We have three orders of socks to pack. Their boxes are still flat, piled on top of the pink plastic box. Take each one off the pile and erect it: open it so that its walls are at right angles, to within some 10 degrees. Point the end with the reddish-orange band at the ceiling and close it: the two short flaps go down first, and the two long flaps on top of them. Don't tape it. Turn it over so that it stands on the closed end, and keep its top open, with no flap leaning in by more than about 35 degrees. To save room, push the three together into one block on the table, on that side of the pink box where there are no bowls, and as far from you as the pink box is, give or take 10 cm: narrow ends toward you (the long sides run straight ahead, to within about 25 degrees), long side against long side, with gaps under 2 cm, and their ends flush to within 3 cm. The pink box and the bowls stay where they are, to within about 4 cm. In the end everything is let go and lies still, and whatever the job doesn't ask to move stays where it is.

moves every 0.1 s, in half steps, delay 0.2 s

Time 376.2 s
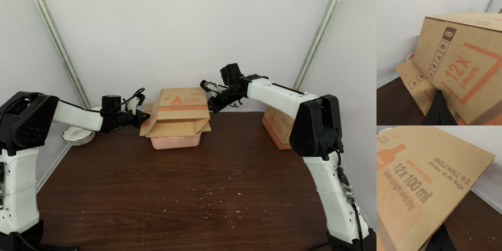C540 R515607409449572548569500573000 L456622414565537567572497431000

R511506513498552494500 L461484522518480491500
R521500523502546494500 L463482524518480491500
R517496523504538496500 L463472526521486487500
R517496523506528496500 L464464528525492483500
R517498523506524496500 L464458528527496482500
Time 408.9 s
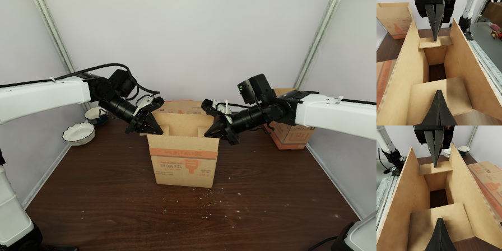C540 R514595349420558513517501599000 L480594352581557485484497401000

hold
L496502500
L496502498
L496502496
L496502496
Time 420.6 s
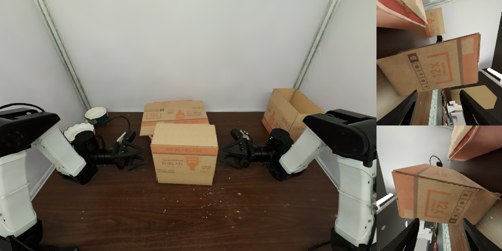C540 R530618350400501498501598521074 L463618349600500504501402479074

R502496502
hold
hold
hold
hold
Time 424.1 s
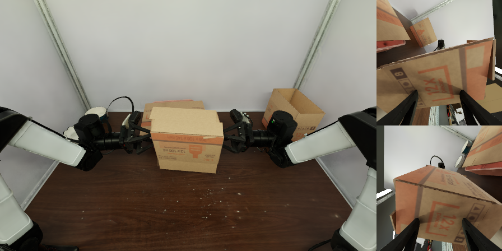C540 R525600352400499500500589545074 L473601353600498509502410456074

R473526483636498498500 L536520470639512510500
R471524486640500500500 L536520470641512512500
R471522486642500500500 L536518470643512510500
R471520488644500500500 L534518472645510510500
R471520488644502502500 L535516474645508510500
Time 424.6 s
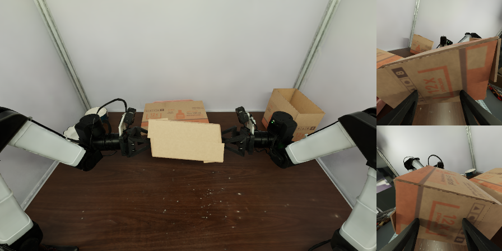C540 R526601351400500499499531595074 L473601353600498507506468405074

R469520490644502502500 L535516476645508510500
R469518490644502502500 L535516478645508508500
R469518492646502502500 L535514478647508508500
R469518492646502502500 L535512480647506508500
R469516492646502502500 L535512478647506508500
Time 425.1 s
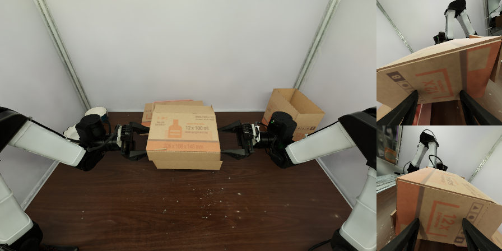C540 R526601351400500498499448586074 L473602352600500505505552415074

R471516492646502504500 L535512478645508508500
R469514490646502504500 L535512476645510508500
R469512490648500504500 L534512472645512508500
R469512490608500502500 L534512470605514506500
R471512486568498502500 L534512468564514506500
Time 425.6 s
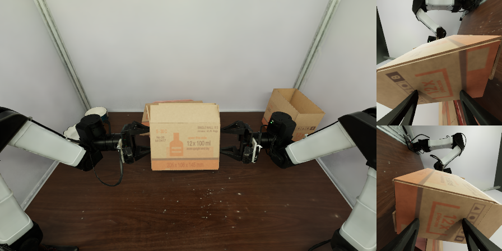C540 R526602351400500499499401517074 L473602353600500509501599486074

R471512480534494500500 L534516468528514504500
R471512476516492501500 L534518470508514506500
R470512472506488500500 L533518474498512504500
R470512468502486500500 L531520478492508504500
R470512468500486500500 L531520478490508505500
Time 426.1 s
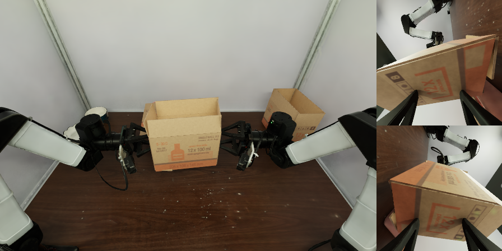C540 R526602354400500505499402478074 L473601352600500506499597526074

R468512468498486500500 L531520480490508505500
R468512466498486500500 L531520478488508505500
R468542466498486500500 L531548478488508505500
R470572468498486500500 L531578478488508505500
R470588466496486500500 L531592478488508505500
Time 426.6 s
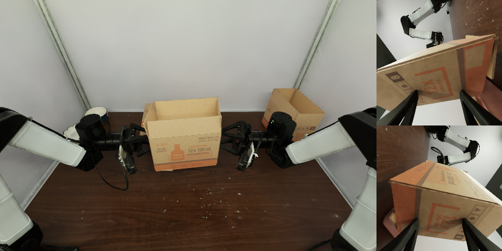C540 R526602354400500505499403476074 L473601352600500506499596527074

R470606462494486498500 L529612476486508505500
R467604456496484498500 L528610472490508503500
R467588456498484500500 L529592474494508500500
R465574456498484500500 L526576472494508500500
R465556454500484502500 L526556472496508500500
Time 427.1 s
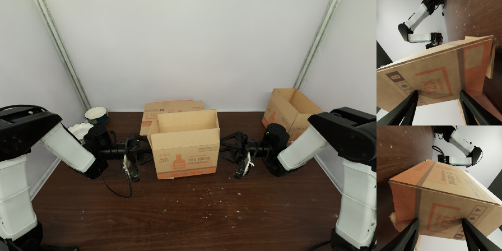C540 R527616356400501506498403478074 L474616352600501506497597525074

R465540454502484502500 L526540472496508500500
R465536454500484502500 L527536474496508502500
R490528457498484500500 L501528474494508502500
R516522457496484498500 L477524475494508502500
R544514457494484498500 L448518475492508502500
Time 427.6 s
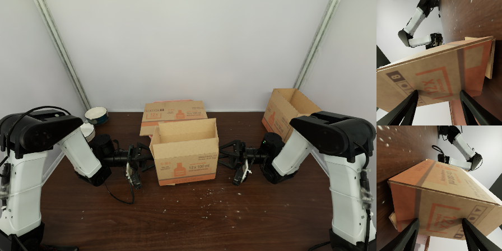C540 R527624355400500506498403476074 L474623352600501505497597526074

R570510464494488496500 L421512478492506502500
R565504474494492498500 L429506488492502502500
R545486481480498497486 L455496481480498501460
R517480477462500496486 L484494469466496502460
R505476474446504495490 L494500460448492503460
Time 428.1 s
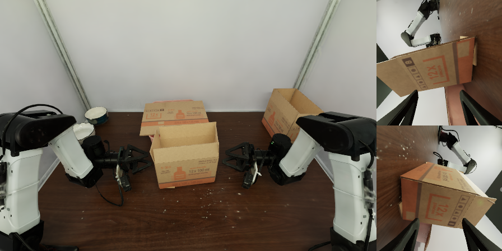C540 R536623353400500503499403474070 L464624351600502506497597525061

R505478480434508494500 L494504464438488504464
R505486486425512492500 L494506470432484502470
R505494490419516493500 L493508474428480504490
R506500492415518491500 L493510476426478504500
R506504492413520491500 L493510476428476504500
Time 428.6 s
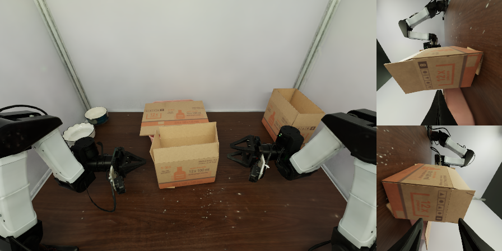C540 R536613351400502504498400492061 L463621345600504509496600504000

R504508492413520491500 L493512478426474502500
R504510492413520491500 L493520476424474502500
R502514492413520491500 L493520476424472502500
R502514494415522491500 L491518476426472502500
R502508498417522491500 L491520476426470502500
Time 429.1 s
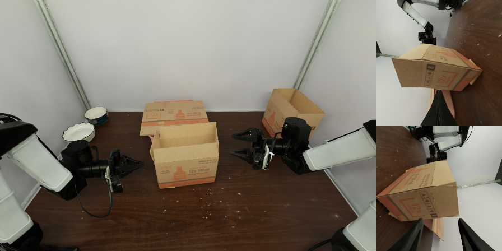C540 R537606351401507513496403526061 L462619340598509518497596473000

R500502500419524491500 L491524476424470502500
R500498506423524492500 L491530476424468502500
R500498504423526492500 L491532476422466502500
R500502504423526492500 L489534477424464502500
R498502502423526492500 L487536477424464502500
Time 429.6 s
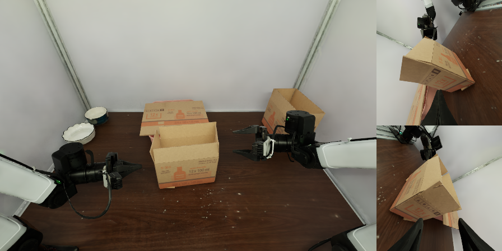C540 R538602351404517521498419559061 L462615335595514528504584445000

R498500502425528492500 L487540477424462502500
R498500502427530490500 L485544477424460504500
R500500502429530490500 L485546475424458504500
R500500502429532490500 L483548477426456504500
R500502502431534490500 L485546481428452502500
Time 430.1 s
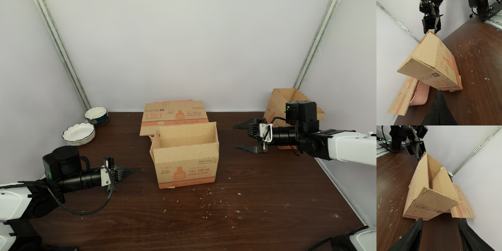C540 R538597351408530527506443582061 L463612330590521537516563424000

R498504500431534490500 L485540485432450502500
R498504500433536490500 L486532497448458501500
R500502502435538490500 L485520511466468502500
R500502502437540490500 L487516521478476501500
R498504504439540489500 L493510516486484501500
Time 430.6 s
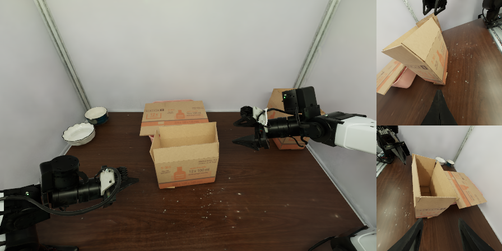C540 R537593352416544531519470594061 L462616323583535544531537413000

R498506504439542487500 L499502514490490497500
R496512506439544487500 L501496512494492496500
R496518506441546485500 L503494510496494496500
R496522506441548483500 L502494508
R496520506445548483500 L500496504
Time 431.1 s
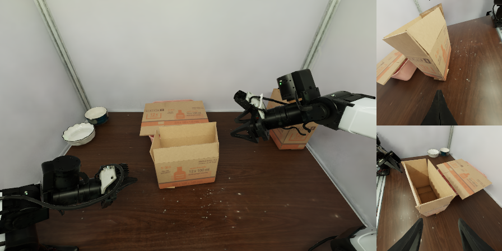C540 R536588352425557534538494592061 L461617325579538548537532413000

R496518508447550483500 L500496502
R498520508449552483500 L502496500
R498522508451554481500 L502498500
R500526506463542484500
R502528504473530489500 L502496500
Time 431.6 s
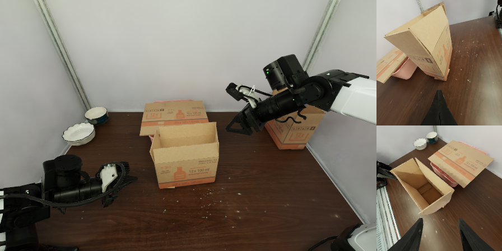C540 R534586353439572534559512580061 L461617325578539549539530413000

R506530504482520493500
R502524506488512497500
R498520508492508496500
R494516508494506498500
R494514508494504498500
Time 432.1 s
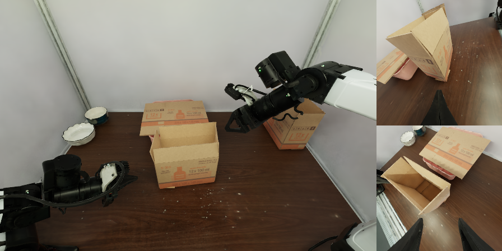C540 R535587352448578533570517569061 L461617326578538549539531413000

R494508504
R496500502
R496494500
R498494500
R498496500
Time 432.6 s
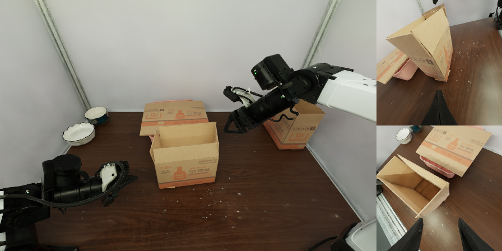C540 R535589353450580532572519567061 L461617326578538549539531413000

hold
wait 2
R496498500492514494500
R492496502483526489500
R488496505479540485500
R494504504475548481500
